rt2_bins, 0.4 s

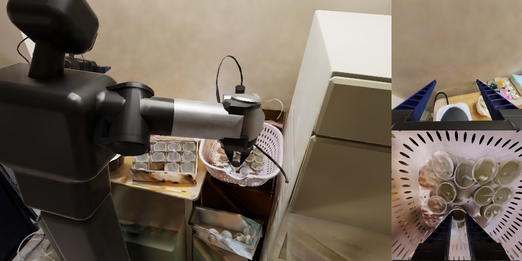R 358 -440 9, 7 0 -100, 12 -99 1, 31. L 535 212 269, 94 -17 -30, -17 -99 2, 103. Camera -495 -507 840, 76 21 -62, 26 -96 0

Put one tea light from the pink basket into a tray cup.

0 127 132 176 128 129 128 217 128 128 128 128 128 128 1
